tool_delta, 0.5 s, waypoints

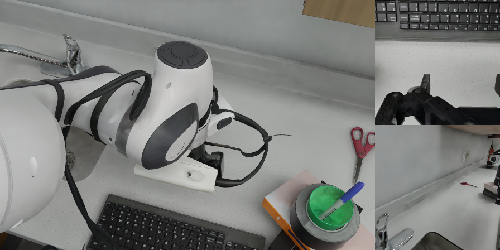R -3 684 371, 1 100 -1, -96 1 26, 81. Camera 808, 0 80 59, 100 0 0

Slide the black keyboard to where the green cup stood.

R498502496499499501501
